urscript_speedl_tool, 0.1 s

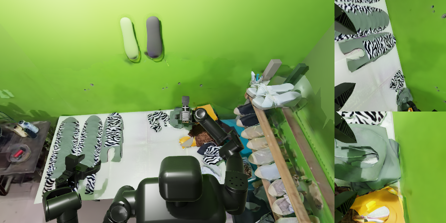R 123 1159 678, 6 91 41, 100 -4 -6, 94. L -415 996 329, 25 59 77, 95 2 -32, 94. Camera 1233, -1 84 54, 100 1 0

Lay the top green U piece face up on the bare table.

speedl(in_tool([0.006, 0.022, 0.006, -0.08, -0.10, 0.07]), a=5) # right
rq_move(0) # right
speedl(in_tool([0.000, 0.000, 0.000, 0.00, 0.00, 0.00]), a=5) # left
rq_move(0) # left
